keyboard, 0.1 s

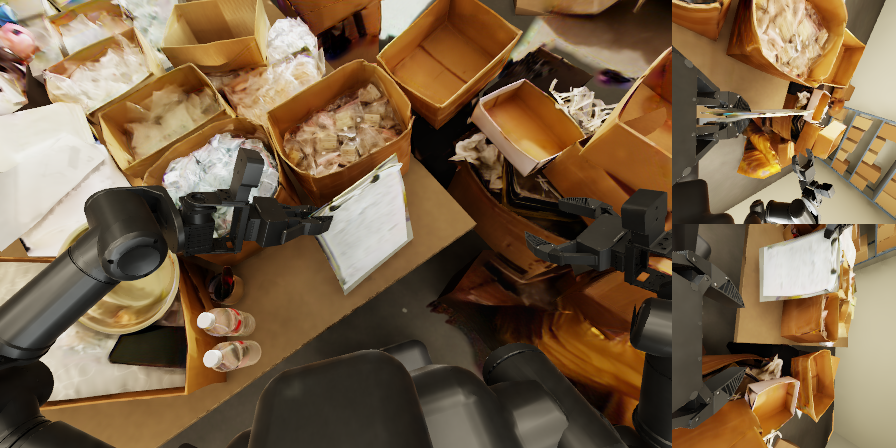R 328 620 224, -51 59 62, 77 0 64, 94. L -91 558 216, 76 61 22, 51 -37 -78, 10. Camera 861, -12 93 34, 99 12 0

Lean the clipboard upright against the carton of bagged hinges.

L> d5 w11 i1 e1 j1 x10
